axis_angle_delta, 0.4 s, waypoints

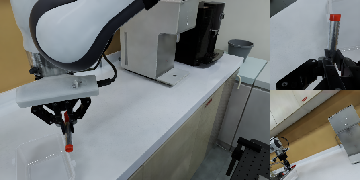R 510 302 136, 3 -1 -100, 50 86 1, 16. Camera 139 464 467, 57 -64 -51, -75 -66 0

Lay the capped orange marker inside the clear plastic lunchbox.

position: 0.6 7.8 -0.8; rotation: 0.03 0.18 0.98 10.7; gripper: 0.0
